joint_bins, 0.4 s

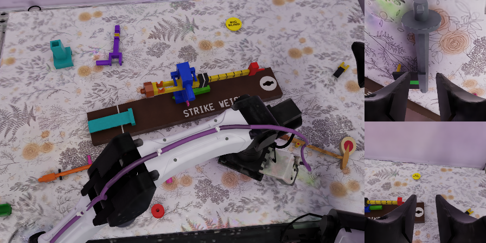R joints -15 38 54 -15 -25 0, 272 -304 369, 99 16 1, 16 -99 0, 28. L joints -67 136 122 -71 2 53, 207 -111 50, 1 -9 -100, -87 49 -6, 34. Camera -47 19 813, 42 -2 -91, -7 -100 -1

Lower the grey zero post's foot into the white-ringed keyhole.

127 127 128 129 127 128 84 129 131 128 130 129 129 101
